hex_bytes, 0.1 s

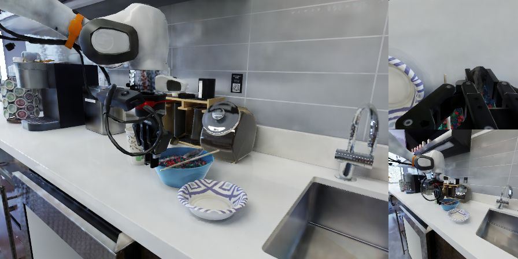R -100 213 551, 1 100 1, -68 0 73, 22. Camera 294, 1 23 97, 100 -2 0

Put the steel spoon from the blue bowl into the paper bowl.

7FE80078D800800800FFD
